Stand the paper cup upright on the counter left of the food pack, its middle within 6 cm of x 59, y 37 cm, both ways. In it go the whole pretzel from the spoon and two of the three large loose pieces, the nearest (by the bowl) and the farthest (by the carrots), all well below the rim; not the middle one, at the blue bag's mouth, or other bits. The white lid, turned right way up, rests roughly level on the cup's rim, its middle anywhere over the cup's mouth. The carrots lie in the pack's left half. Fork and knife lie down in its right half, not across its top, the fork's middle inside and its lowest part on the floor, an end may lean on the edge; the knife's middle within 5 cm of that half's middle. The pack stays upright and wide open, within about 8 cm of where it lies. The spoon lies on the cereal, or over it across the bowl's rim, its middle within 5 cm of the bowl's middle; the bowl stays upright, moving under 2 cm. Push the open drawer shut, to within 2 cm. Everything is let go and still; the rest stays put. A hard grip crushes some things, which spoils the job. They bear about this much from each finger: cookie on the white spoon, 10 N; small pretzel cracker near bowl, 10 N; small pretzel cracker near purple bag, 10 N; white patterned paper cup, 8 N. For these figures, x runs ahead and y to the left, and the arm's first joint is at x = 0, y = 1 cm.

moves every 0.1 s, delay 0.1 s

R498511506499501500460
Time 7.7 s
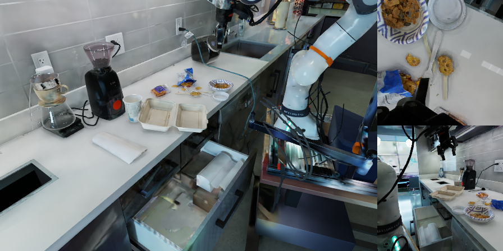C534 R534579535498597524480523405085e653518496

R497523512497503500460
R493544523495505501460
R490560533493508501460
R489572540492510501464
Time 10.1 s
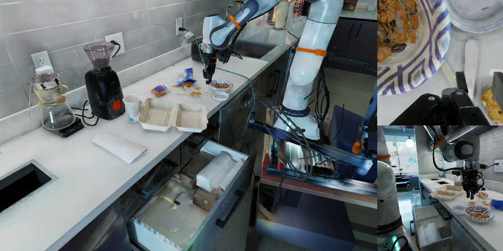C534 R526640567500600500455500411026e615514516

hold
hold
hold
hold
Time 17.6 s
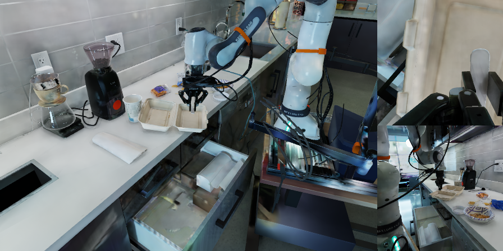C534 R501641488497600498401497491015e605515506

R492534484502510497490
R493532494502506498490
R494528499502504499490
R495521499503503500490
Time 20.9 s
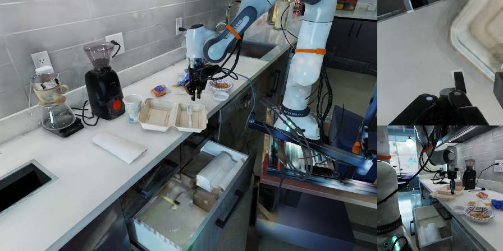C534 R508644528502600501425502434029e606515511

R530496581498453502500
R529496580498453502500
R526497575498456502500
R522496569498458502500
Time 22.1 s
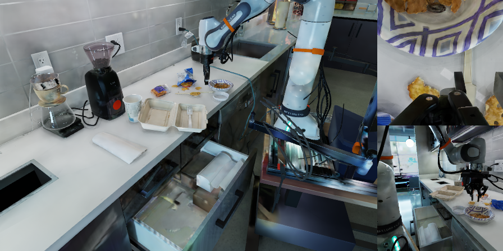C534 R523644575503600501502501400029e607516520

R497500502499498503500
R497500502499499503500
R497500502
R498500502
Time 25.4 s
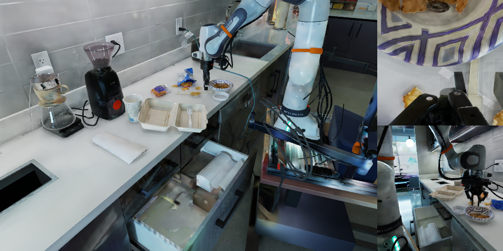C534 R523653575500600500504500400029e603517523

R498510501
R498509501
R498510501
R499511500
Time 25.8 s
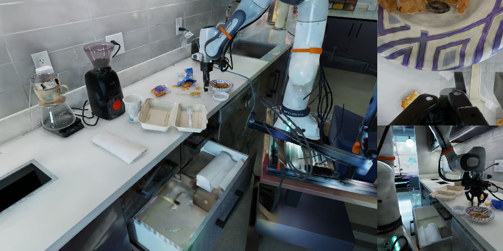C534 R523655575500600500504500400029e601518524

R499509500
R499508500
R499507500
R498507500
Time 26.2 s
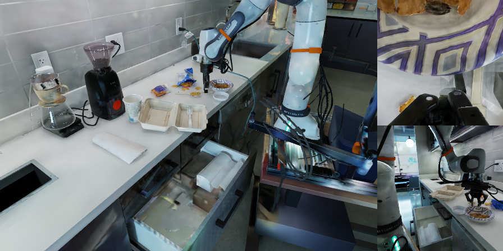C534 R523657575500600500504500400029e600519524

R498507500
R499507500
R499507500
R499508500
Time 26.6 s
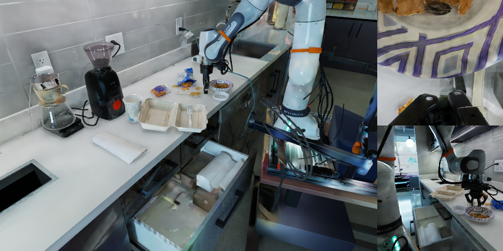C534 R523659575500600500504500400029e599519525

R499508501
R500500500
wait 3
R500500500500500500471
R500500500500500500472
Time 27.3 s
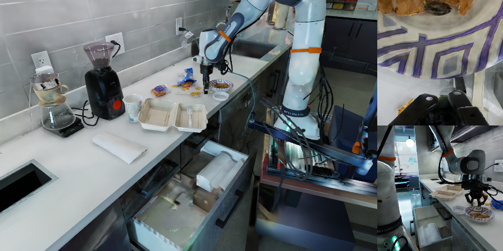C534 R523659575500600500504500400027e599519525

R500500500500500500475
R501498499500500500484
R501498499500500500491
R501498499500500500491
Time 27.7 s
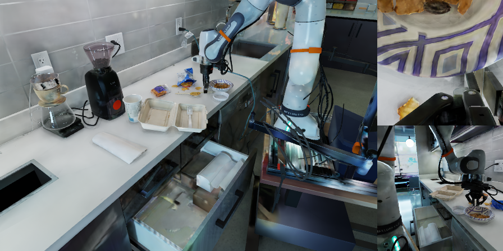C534 R522658575500600500504500400009e599519525

R501498499500500500491
R501498499
R501498499
R501498499
R501498499
R501498499
R501499499
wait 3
R491495500
R482490499
R474484499
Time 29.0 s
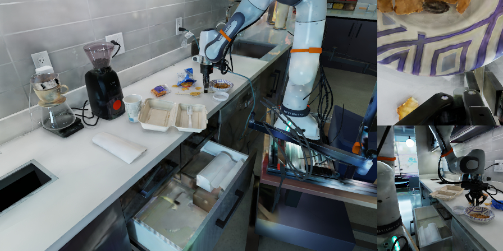C534 R522658575500600501504501400009e600519524

R469480500
R474468496
R480457492499502498491
R486461472499489497491
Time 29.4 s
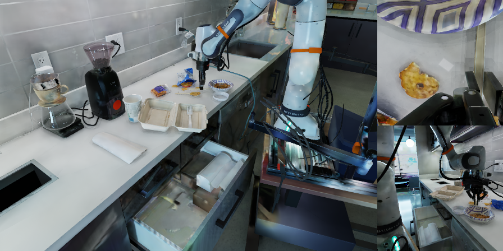C534 R515651574498600501505501400009e600518523

R489468455500476498491
R490482434500463498491
R492493421500456498491
R495500415501452497491
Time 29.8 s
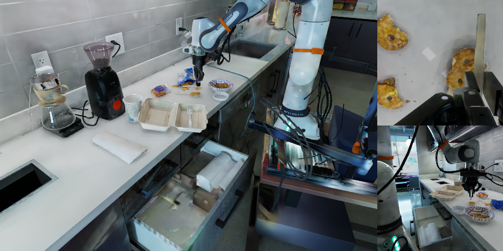C534 R510642561498600500529501404009e605516518

R496502414501451497491
R495501416501450498491
R494500418501450499491
R493499419501450499491
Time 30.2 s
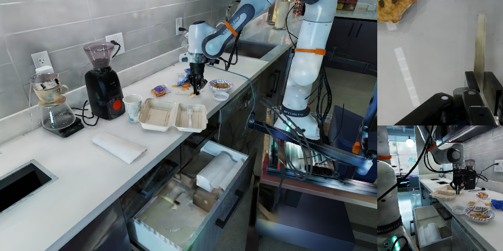C534 R507643533500600500572500430009e607515512

R492499419501450499491
R492502429501453499491
R492505440501456499491
R493517460501470499491
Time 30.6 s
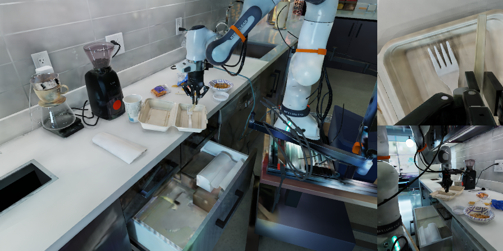C534 R505642505500600500598500479009e607515508

R492528474501483499491
R491535488501492500491
R490537496501496500491
R491533499
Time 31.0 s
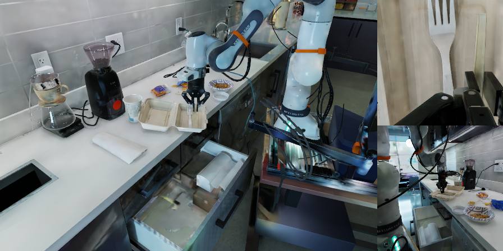C534 R506647499501600500600500492009e604516507

R491528500
R491519501501499501515
R491512501501500501515
R492508502501501501515
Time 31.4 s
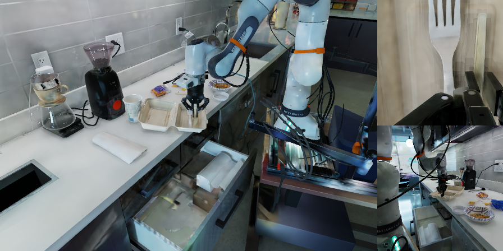C534 R505654498501600500600499494014e599517508

R492505502501501501506
R492505502
R492505502
R493505501
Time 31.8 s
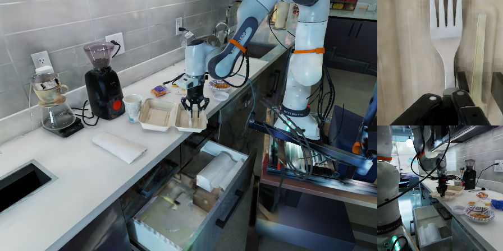C534 R505654499501600500600499494024e598518508

R494505500
R495503498
R496501498
R497499498
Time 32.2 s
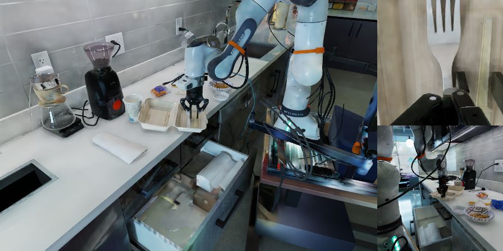C534 R504656499500600501600500493024e597518509

R499499499
R500499500
hold
R502499501
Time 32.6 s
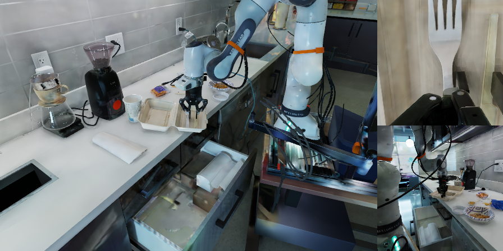C534 R503656499500600501600500493024e596518509

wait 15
R498487500
R496475500
R479466500499510501512
R462461500498520503512
R442463499496531503509
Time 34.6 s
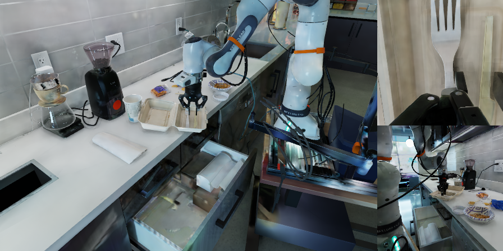C534 R501650500500600502599500489031e598518508

R429468499494537503500
R419474498493541503500
R413480497493542503500
R410484495493543502500
